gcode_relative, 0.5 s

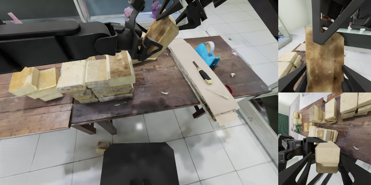R 552 -68 382, 15 67 -73, 28 -74 -62, 66. L 534 -38 331, 33 -90 -27, -94 -35 3, 65. Base. Camera 215 25 545, 51 -3 -86, -2 -100 2

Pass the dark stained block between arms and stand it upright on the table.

T1 G91 G1 X0.6 Y-0.5 Z-2.4 A0.0 B0.4 C-0.2 S54.3
T2 G91 G1 X0.0 Y0.0 Z0.0 A0.0 B0.0 C0.0 S62.5
